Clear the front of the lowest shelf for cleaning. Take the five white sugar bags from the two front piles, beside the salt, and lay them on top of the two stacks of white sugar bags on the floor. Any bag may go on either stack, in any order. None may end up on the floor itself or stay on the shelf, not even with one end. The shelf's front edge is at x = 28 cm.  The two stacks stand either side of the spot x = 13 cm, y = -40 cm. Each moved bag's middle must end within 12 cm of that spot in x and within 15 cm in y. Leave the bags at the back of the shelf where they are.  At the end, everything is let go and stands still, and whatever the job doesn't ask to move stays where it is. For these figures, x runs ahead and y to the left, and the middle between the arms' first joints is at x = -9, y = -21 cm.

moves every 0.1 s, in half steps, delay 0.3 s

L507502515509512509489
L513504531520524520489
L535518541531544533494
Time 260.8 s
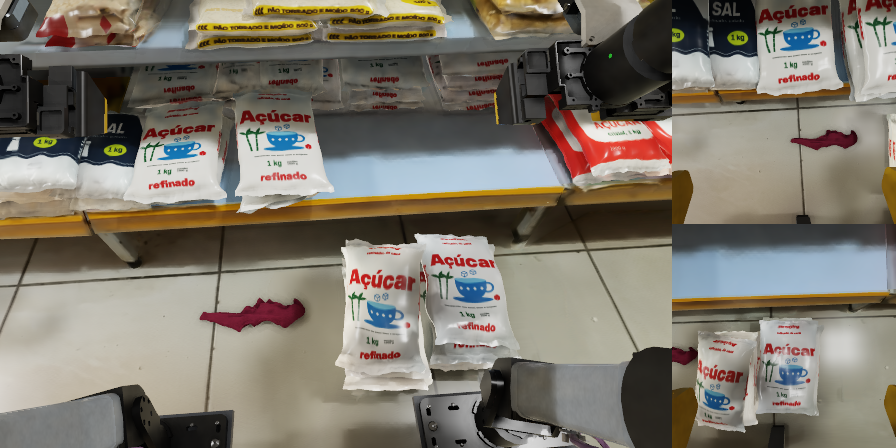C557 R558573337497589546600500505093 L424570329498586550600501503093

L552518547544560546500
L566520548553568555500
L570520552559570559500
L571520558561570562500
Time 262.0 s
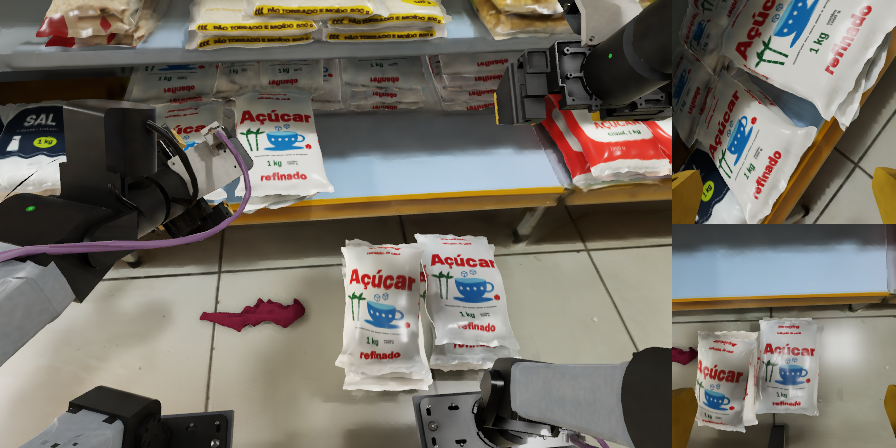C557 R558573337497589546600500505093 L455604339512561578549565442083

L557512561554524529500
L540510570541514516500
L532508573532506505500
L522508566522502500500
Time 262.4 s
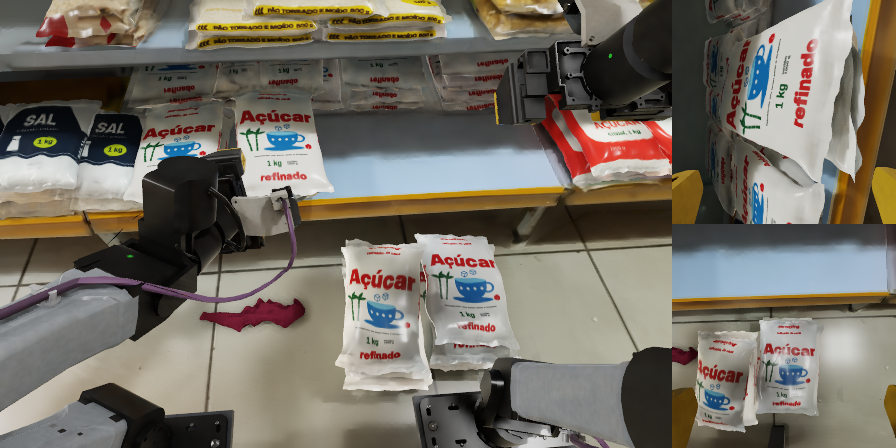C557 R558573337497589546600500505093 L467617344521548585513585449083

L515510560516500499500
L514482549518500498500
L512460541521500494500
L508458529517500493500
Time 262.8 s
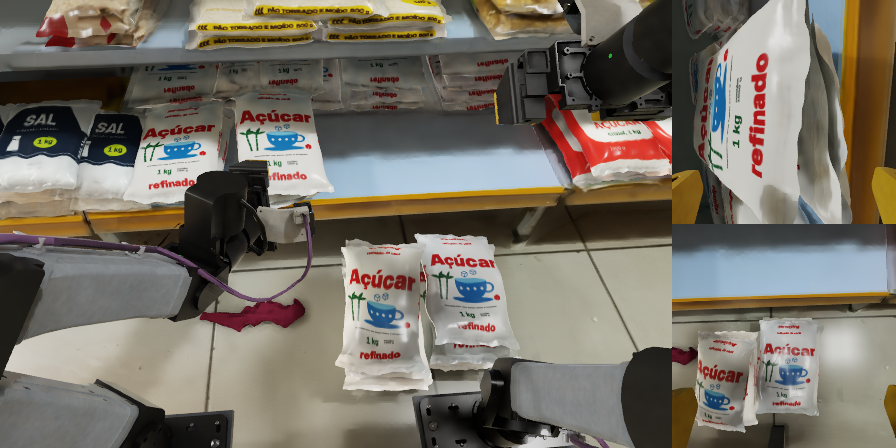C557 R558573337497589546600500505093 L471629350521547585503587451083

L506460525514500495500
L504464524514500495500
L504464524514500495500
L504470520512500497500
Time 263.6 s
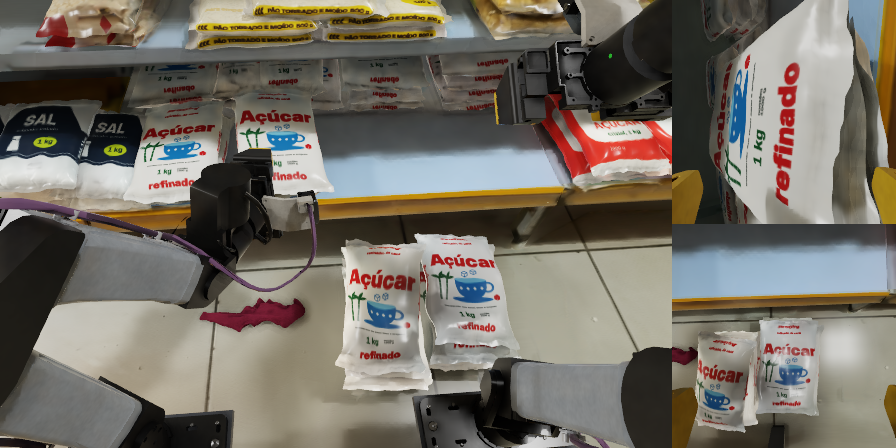C557 R558573337497589546600500505093 L472626356522540589505591458083

L500504498
L500504498
L500504498
L500504498
L500504498
L500504498
L500504498
L500504498
L500504498
L500504498
L500504498
L500504498
hold
L500504498
L497508510500500500475
L492512521500502500475
L494508520500502500460
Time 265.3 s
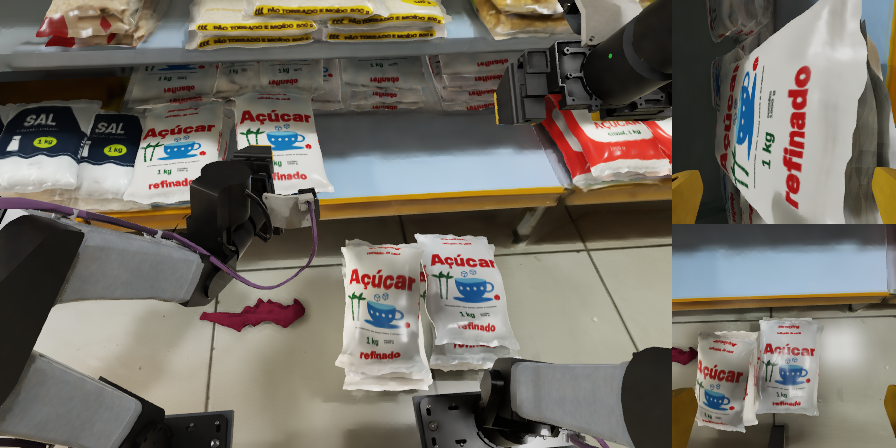C557 R558573337497589546600500505093 L472625356522539589505591459083

L497490516506502497460
L500496504502502498460
L502490504504502498460
L504490482504502498461
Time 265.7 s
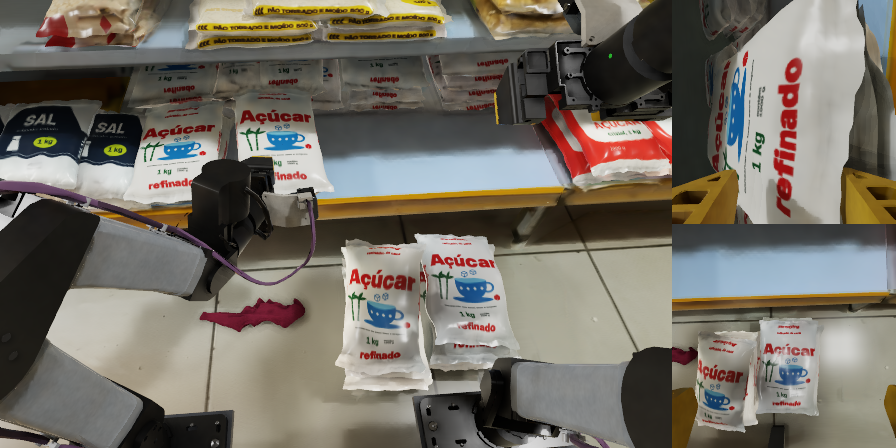C557 R558573337497589546600500505093 L471628358522541589504590457044

L507488462504502496461
L511488441504502498462
L511488423
L510490435
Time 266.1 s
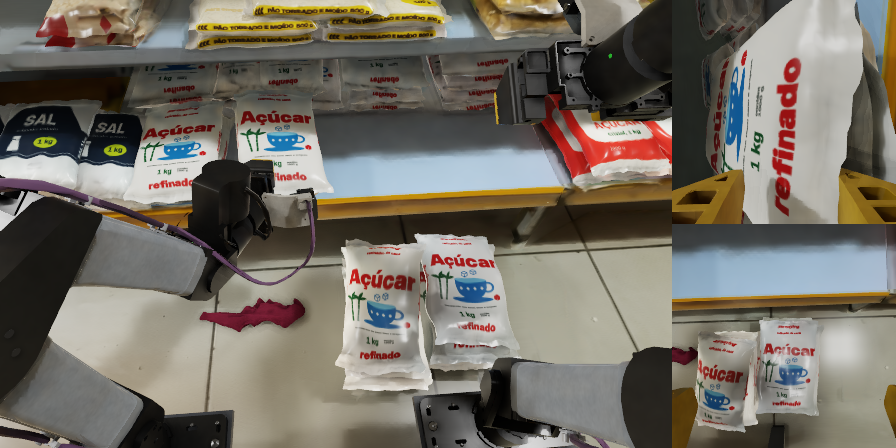C557 R558573337497589546600500505093 L471628358522541588504590457040

L506490456
L501490484502498498529
L500490498502498498529
L495492508507506495526
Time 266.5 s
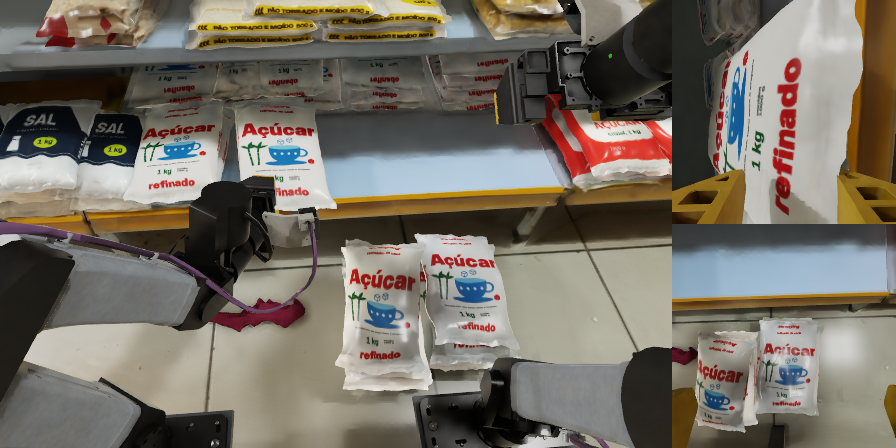C557 R558573337497589546600500505093 L473628349523541588503590457038

L490494519511512493500
L485496533519524492500
L484496541525532490500
L497486534527534488500
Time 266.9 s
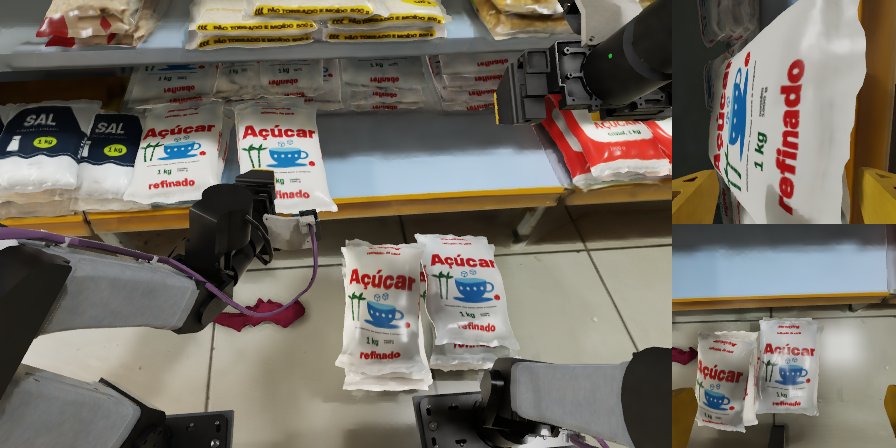C557 R558573337497589546600500505093 L472628349523541588504590458067

L508476523527532488500
L515476509519524492500
L516476503514516495500
L512480503510510497500
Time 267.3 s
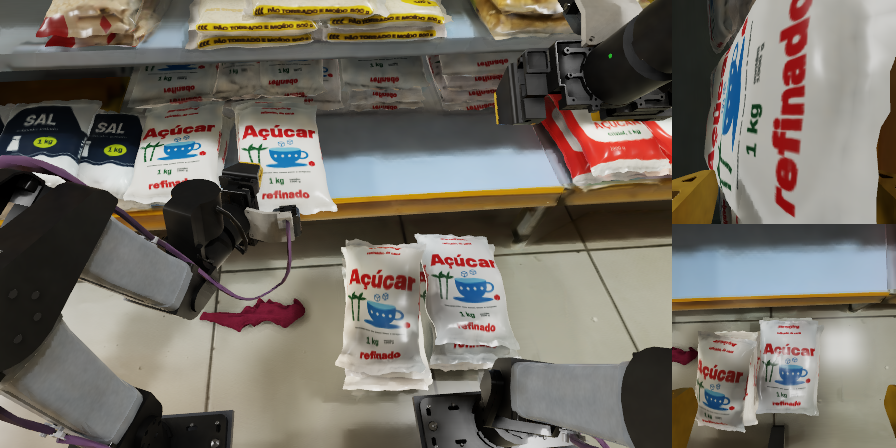C557 R558573337497589546600500505093 L467631356535532588504593464067

L510482503508506499500
L506484505508504499500
L504484504506504499500
L504486502506502499500
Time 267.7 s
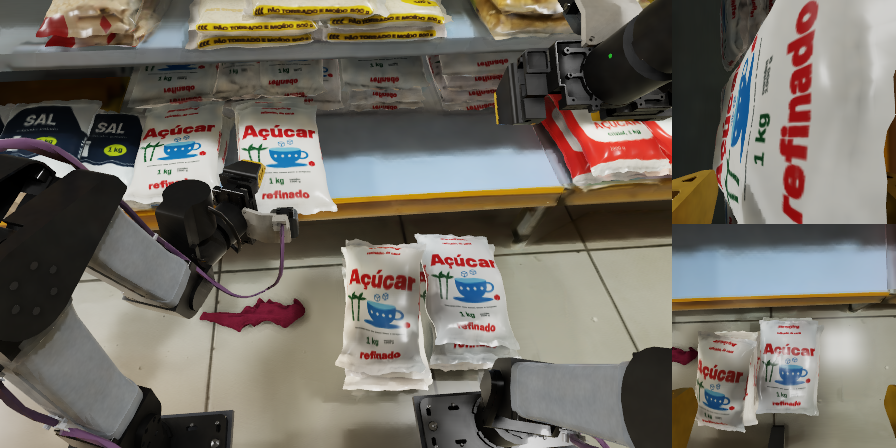C557 R558573337497589546600500505093 L469630356540530587503594467067

L502490502
L500494502
hold
hold
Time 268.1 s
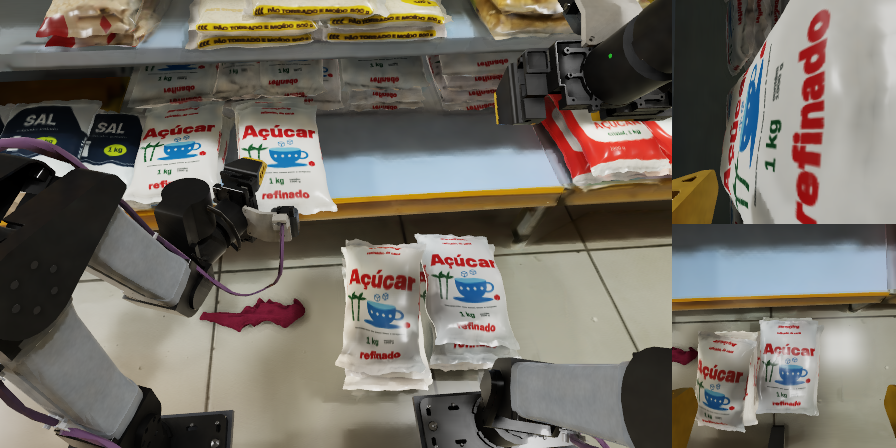C557 R558573337497589546600500505093 L469629357542527587503595469067

hold
hold
L500500500500502500460
L500500502500502500460
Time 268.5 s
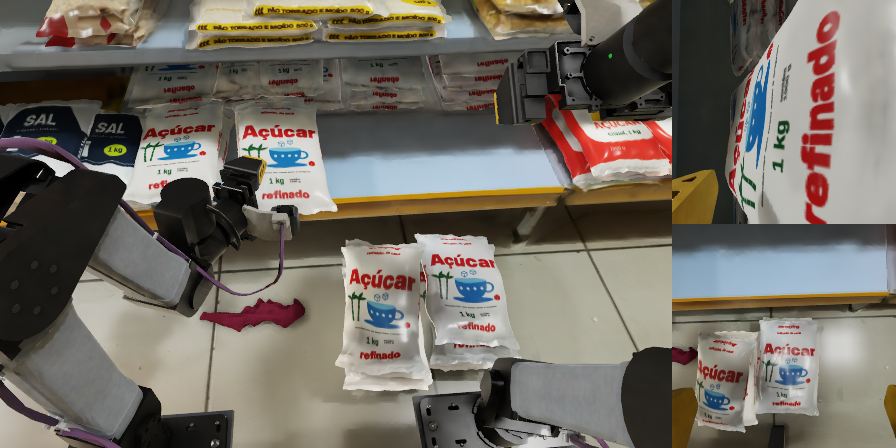C557 R558573337497589546600500505093 L469628357542526587503595470067

L500492502502502498460
L500502500496502498460
L510416501525500492460
L518324502557500489460
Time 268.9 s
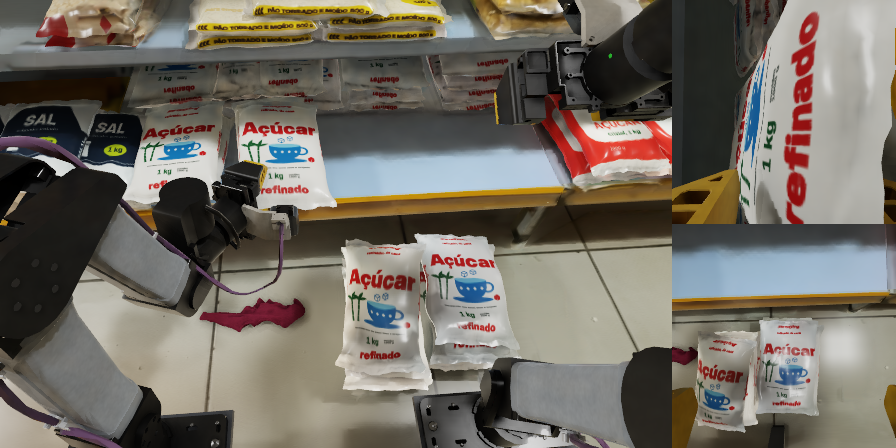C557 R558573337497589546600500505093 L469627357542525587502596472043

L548256474578498477460
L577214449595496466463
L616254434584496459465
L635278430579496449466
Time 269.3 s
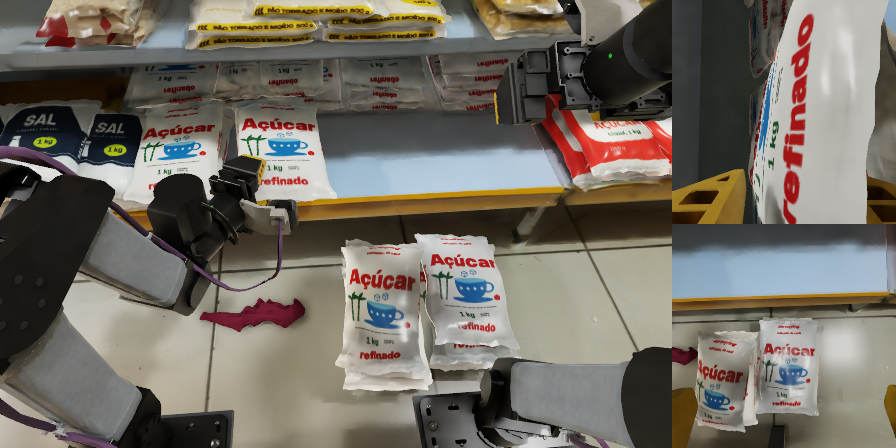C557 R558573337497589546600500505093 L470621357542519589502597477037

L641292430567496442466
L640300438556494433490
L641296448545492428490
L646284457535490421490
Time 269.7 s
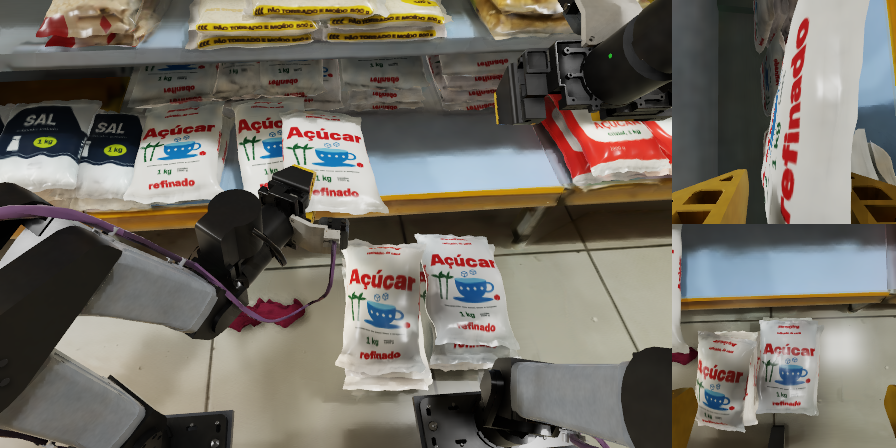C557 R558573337497589546600500505093 L493617345550518585498598481035

L653280453525490420490
L659286446513494423490
L651304445504494428490
L641324448498496434490
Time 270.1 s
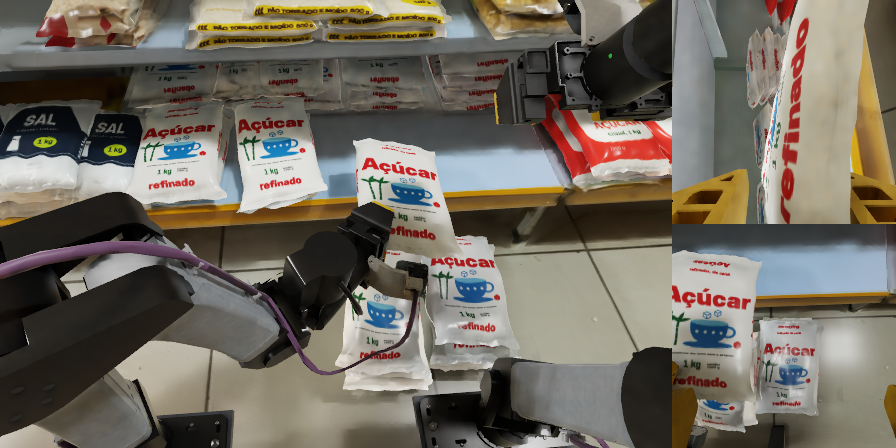C557 R558573337497589546600500505093 L525617329559519578497598478035

L603370467499492440490
L571404486501488442490
L538432505505484444490
L520440522509480443490
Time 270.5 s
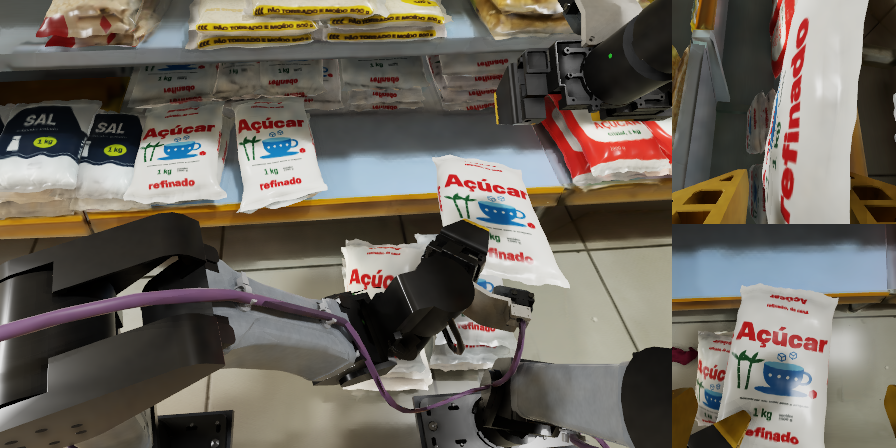C557 R558573337497589546600500505093 L549612317566521572501596471035

L518426528513480441490
L522406526516482435490
L524404518515486443490
L523424512512492457490
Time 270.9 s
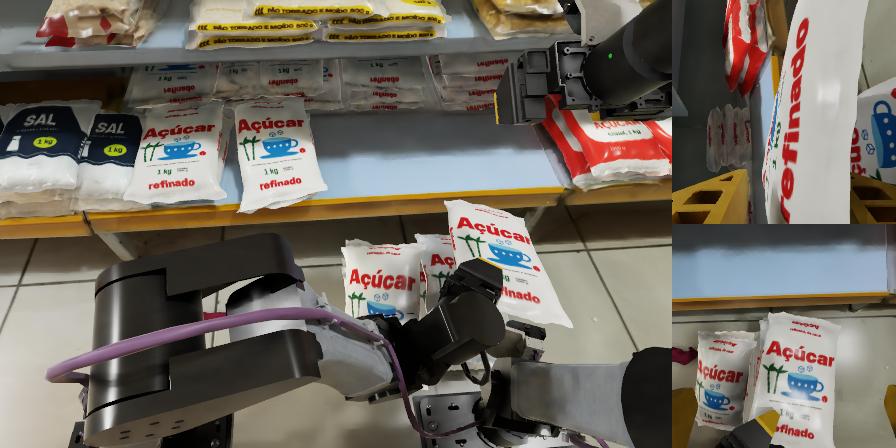C557 R558573337497589546600500505093 L553631313565535568491592462035

L522446500499492466514
L523468490487494471512
L525482492464494477528
L526494496447494485517
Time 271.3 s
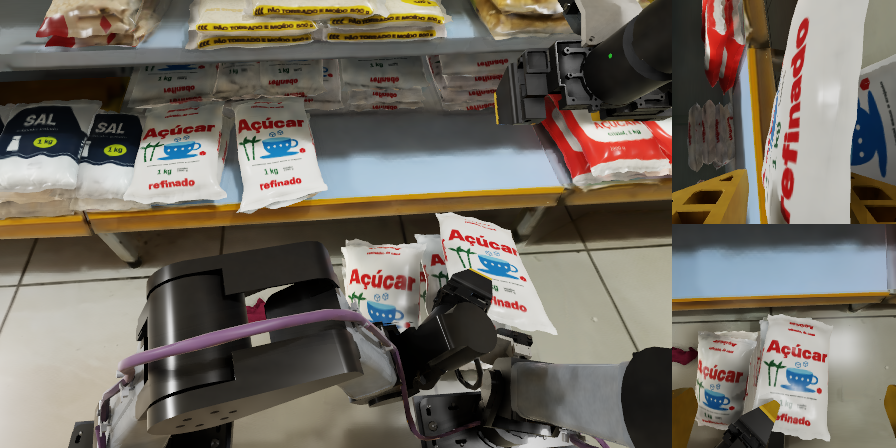C557 R558573337497589546600500505093 L553638313564536568491591461036

L524506496434494494525
L518510496428494500517
L505510490429492504519
L496510480431492508510
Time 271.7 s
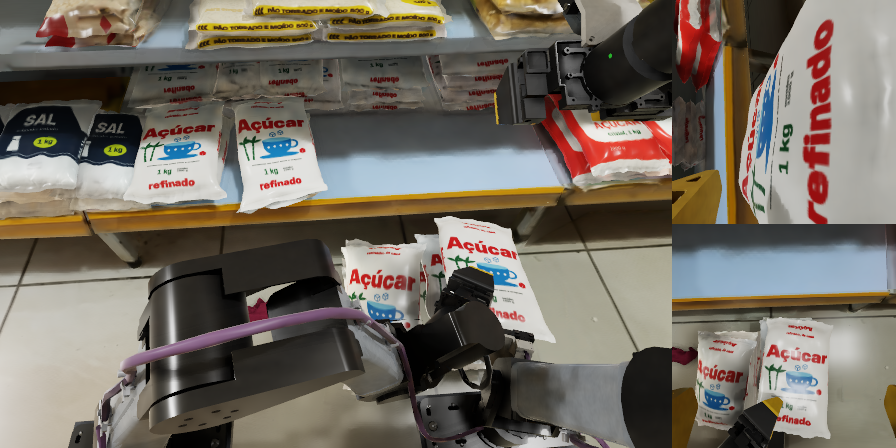C557 R558573337497589546600500505093 L555643311563547562492583445067

L479516464445492513505
L468524449454494516500
L476466452477496508500
L479416462493498505500
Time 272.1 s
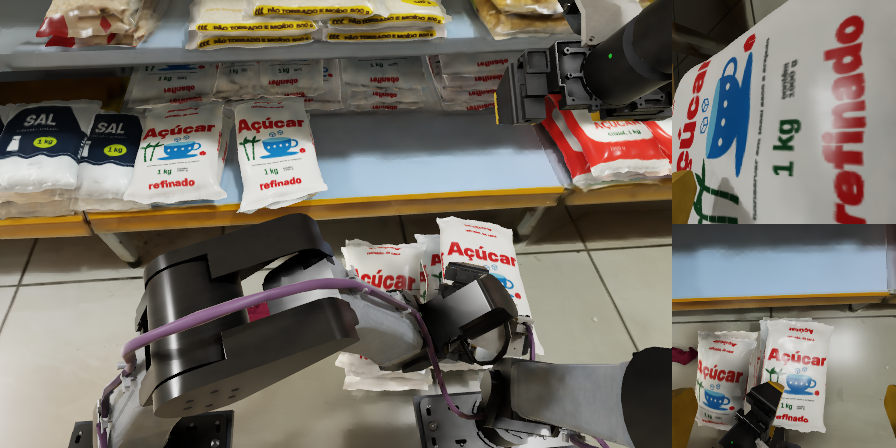C557 R558573337497589546600500505093 L553652310555571544488559420090

L488408475
L491432483
L487474493502496504500
L476502494499496510500
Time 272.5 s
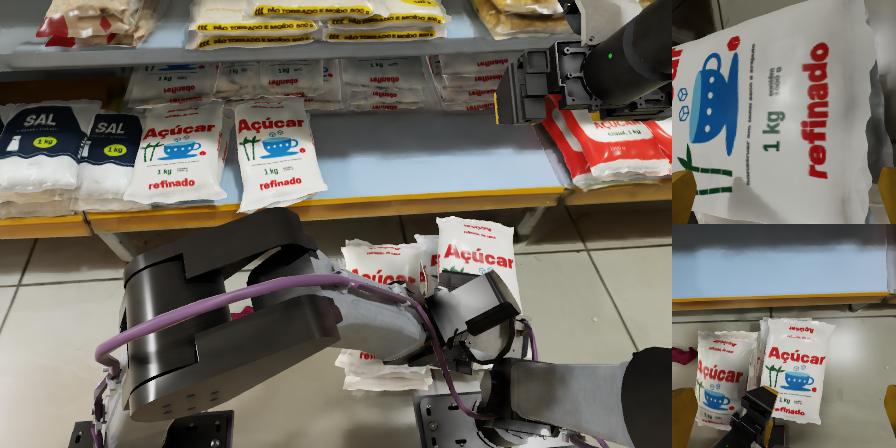C557 R558573337497589546600500505093 L551649305552578536487548414090

L480502494501496510500
L486496497501498506500
L492492499
L498490502
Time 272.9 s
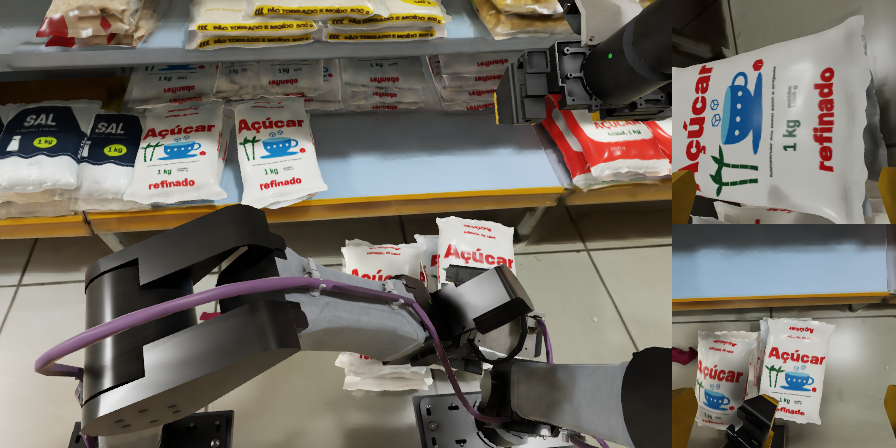C557 R558573337497589546600500505093 L551643304552577536487549414090

L500494502
hold
hold
hold
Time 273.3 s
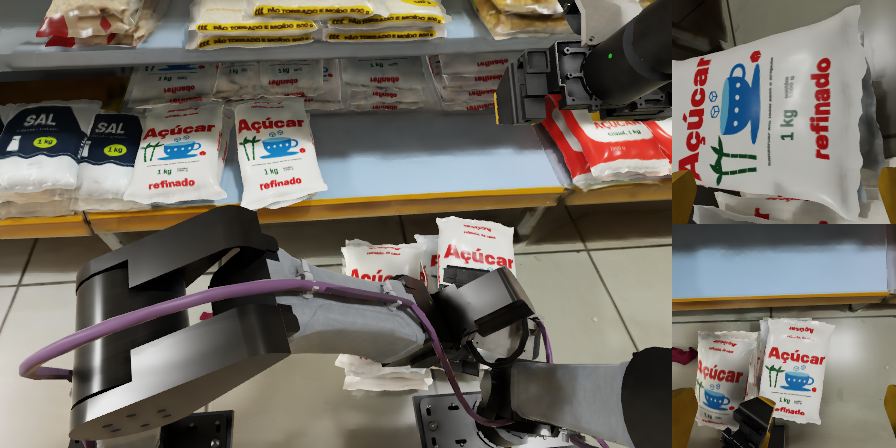C557 R558573337497589546600500505093 L550642303551578537487549414090

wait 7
L489492511508498497500
L478480522518494496500
L451460536531490495500
L437434549543488492500
L406422564551484492500
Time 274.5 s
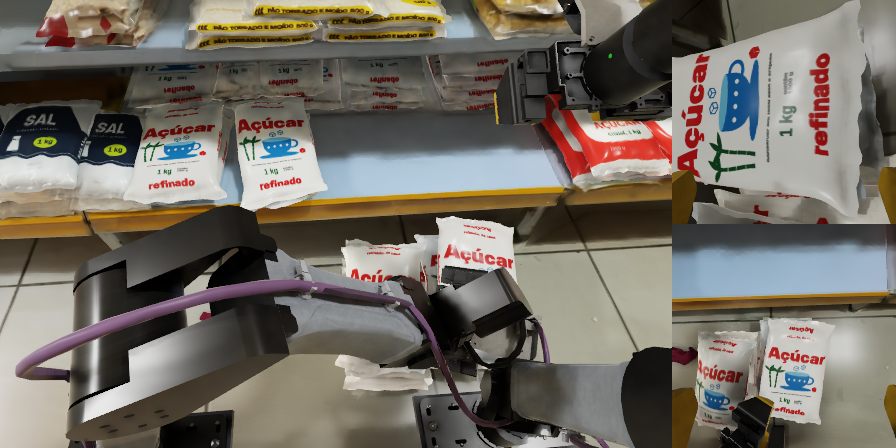C557 R558573337497589546600500505093 L547644303549579538487550414090

L385420580555480495500
L363434594552474501500
L355446600548472504500
L353454597545472508500
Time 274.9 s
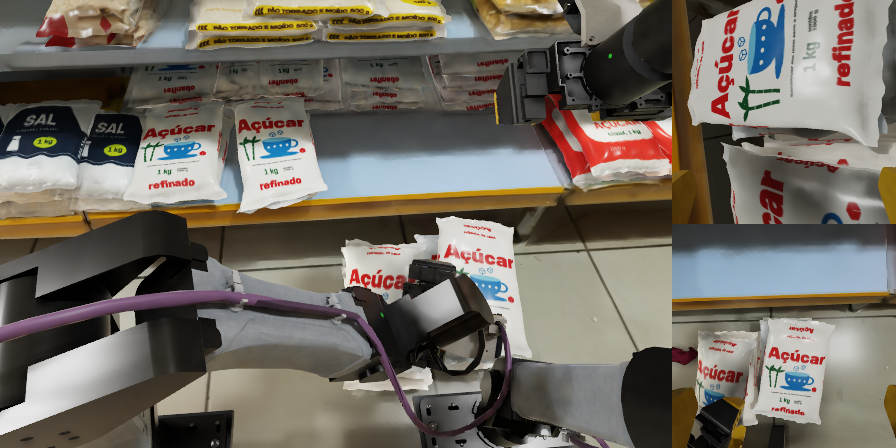C557 R558573337497589546600500505093 L534638307547571552491563422090

L351456595543472510500
L355454594543474512500
L359452592541474514500
L370450589541474514500
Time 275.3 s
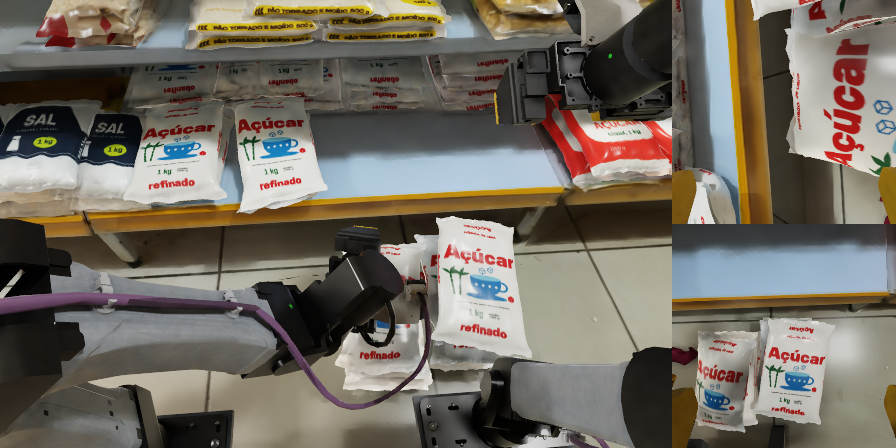C557 R558573337497589546600500505093 L504633322532559574500578437090

L376450585539476513500
L406464582533482511500
L433476580530488507500
L475504578520498504500
